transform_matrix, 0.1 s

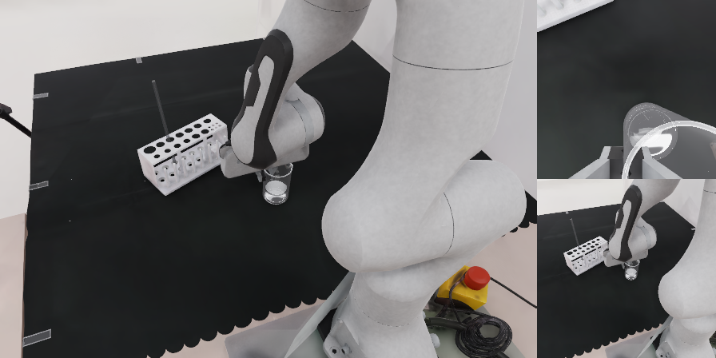R 397 57 83, 0 0 -100, 0 -100 0, 4. Camera -231 298 742, 66 -26 -71, -35 -94 2
matrix: 1.000 0.002 0.003 0.397 0.002 -1.000 -0.004 0.057 0.003 0.004 -1.000 0.083; gripper: 0.004

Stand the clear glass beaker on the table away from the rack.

matrix: 1.000 0.013 0.001 0.402 0.013 -1.000 -0.003 0.056 0.001 0.003 -1.000 0.081; gripper: 0.000
